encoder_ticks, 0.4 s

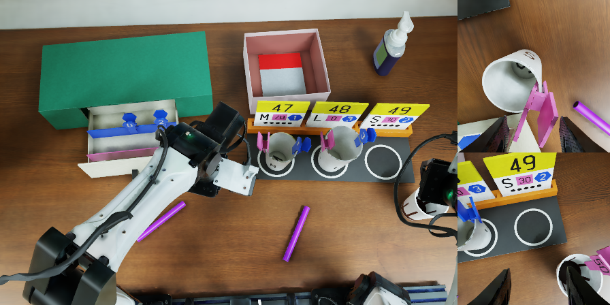R joints -33 54 60 -60 -12 -14, 227 -357 239, 61 -15 -78, -24 -97 -1, 38. L joints -37 94 73 -60 -2 70, 267 60 126, 15 -7 -99, -95 25 -16, 36. Camera 26 38 897, 35 -2 -93, -4 -100 1
1673,2661,2732,1368,1914,1885,38,1630,3112,2883,1360,2029,2849,36

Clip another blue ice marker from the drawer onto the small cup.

1673,2661,2732,1368,1914,1885,38,1627,3074,2918,1320,2027,2846,37
